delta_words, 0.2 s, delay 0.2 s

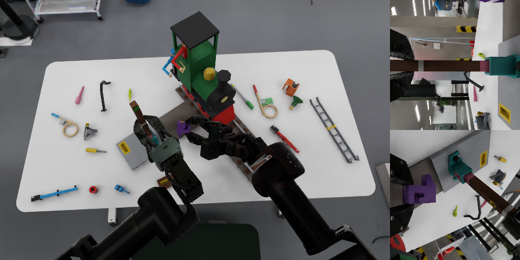R -35 789 344, -73 48 48, 11 -62 78, 28. L -163 663 312, -58 15 80, -81 0 -59, 18. Camera 856, -1 92 39, 100 1 0

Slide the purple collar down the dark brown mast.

R right 0 tipaway 0 close 28 L down 11 tipaway 0 close 18
